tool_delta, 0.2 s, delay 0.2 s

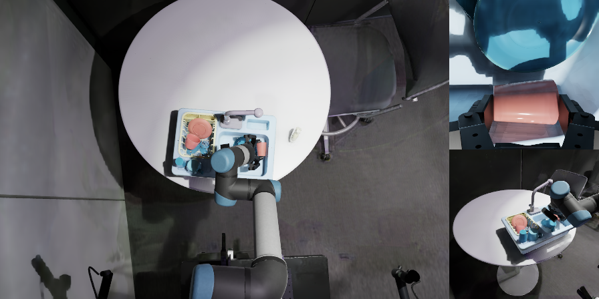R 135 1385 210, 51 82 25, -14 -21 97, 52. Camera 1475, 0 99 15, 100 0 0

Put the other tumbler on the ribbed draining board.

R497501489499500500460
